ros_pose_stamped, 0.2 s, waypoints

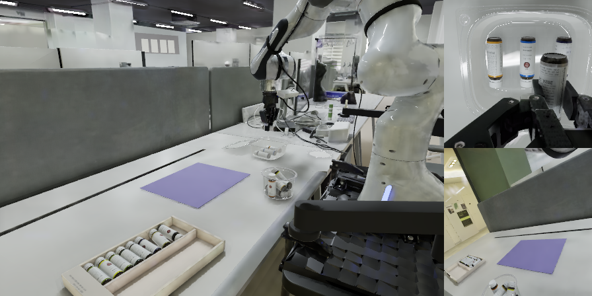R 503 -435 136, 0 1 -100, 15 99 1, 24. Camera 20 758 417, 50 -82 -28, -85 -52 0
pose: {position: {x: 0.5033, y: -0.4348, z: 0.1363}, orientation: {x: -0.076, y: -0.997, z: -0.003, w: 0.002}}
gripper: {position: 0.0235}

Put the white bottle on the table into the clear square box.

pose: {position: {x: 0.5045, y: -0.4293, z: 0.1120}, orientation: {x: -0.078, y: -0.997, z: -0.002, w: 0.000}}
gripper: {position: 0.0000}
